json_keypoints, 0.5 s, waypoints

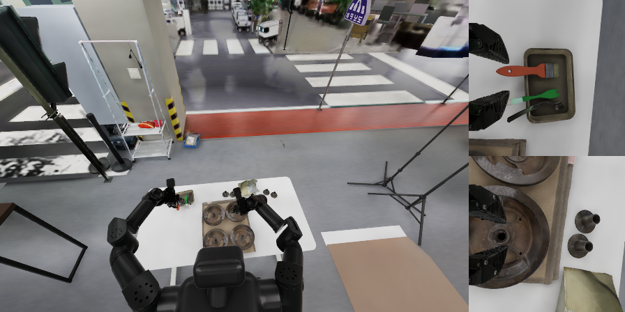R 552 -94 47, 36 14 -92, 28 -96 -4, 36. L 584 318 118, 32 7 -95, 18 -98 -1, 44. Camera -67 -39 1278, 69 -4 -73, -5 -100 0
{"right": {"points": [509.0, -110.9, 157.4, 544.2, -67.7, 47.6, 559.6, -121.2, 45.6]}, "left": {"points": [545.7, 309.9, 231.0, 589.7, 286.1, 117.3, 578.4, 349.5, 117.9]}}

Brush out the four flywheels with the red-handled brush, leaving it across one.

{"right": {"points": [508.9, -119.9, 150.5, 543.7, -76.8, 39.4, 560.3, -138.5, 39.0]}, "left": {"points": [543.0, 316.7, 224.2, 586.1, 296.6, 109.5, 574.2, 359.5, 111.9]}}
